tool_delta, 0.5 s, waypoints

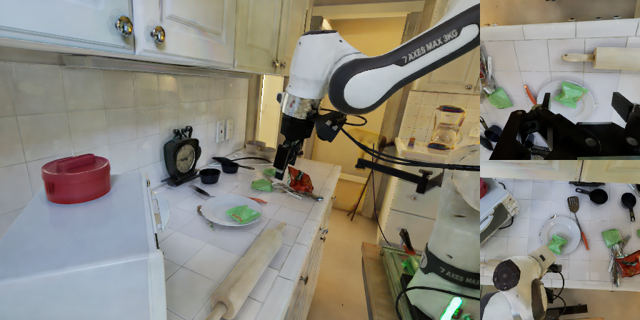R 137 232 654, -5 97 24, -49 19 -85, 87. Camera 448, 2 30 95, 100 -6 0

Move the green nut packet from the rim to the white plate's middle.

R394500668482523546500
